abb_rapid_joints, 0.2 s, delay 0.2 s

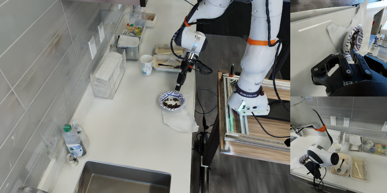R joints -33 15 5 -151 68 128 -76, 357 -23 51, 22 72 -66, 16 64 75, 27. Camera 355 932 994, 14 -66 -73, -98 -20 0
MoveAbsJ [-33.2,15.3,4.8,-151.5,68.2,127.8,-75.9], vmax, fine, tool0;
g_MoveTo 27.2;

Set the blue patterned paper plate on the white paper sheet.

MoveAbsJ [-36.3,5.5,0.6,-152.6,56.6,119.0,-67.0], vmax, fine, tool0;
g_MoveTo 27.1;
